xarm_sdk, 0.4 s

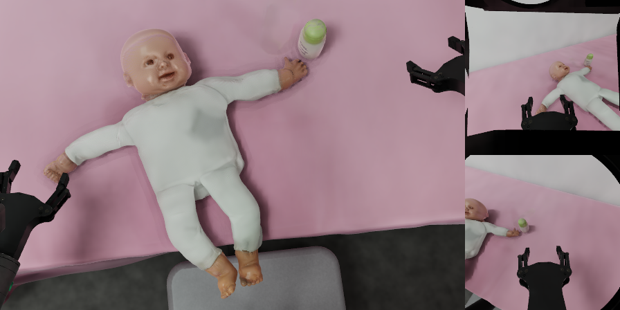R 471 -308 199, 73 28 -63, 38 -92 3, 72. L 367 329 180, 88 -34 -32, -37 -93 -2, 72. Camera 185 51 1018, 20 -3 -98, -13 -99 0
right.set_servo_cartesian([471.4, -308.5, 199.0, 176.8, -51.2, 25.0])
right.set_gripper_position(850)
left.set_servo_cartesian([366.9, 329.2, 180.0, -175.8, -71.3, -25.5])
left.set_gripper_position(850)

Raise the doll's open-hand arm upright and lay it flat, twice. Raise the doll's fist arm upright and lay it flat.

right.set_servo_cartesian([487.4, -245.8, 188.8, 172.4, -43.3, 43.7])
right.set_gripper_position(779)
left.set_servo_cartesian([369.2, 350.2, 155.0, -173.8, -63.5, -35.3])
left.set_gripper_position(714)
